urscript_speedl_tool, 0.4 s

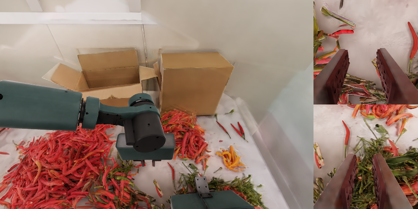R 101 465 123, -5 80 60, 100 0 8, 14. L -32 491 211, 0 100 1, 100 0 0, 26. Base. Camera 559, -1 71 70, 100 1 0

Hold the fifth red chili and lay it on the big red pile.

speedl(in_tool([0.015, -0.040, 0.012, -0.07, 0.06, 0.08]), a=5) # right
rq_move(219) # right
speedl(in_tool([-0.048, 0.208, 0.039, -0.01, -0.03, 0.07]), a=5) # left
rq_move(178) # left
set_base([0.000, 0.000, -0.002])
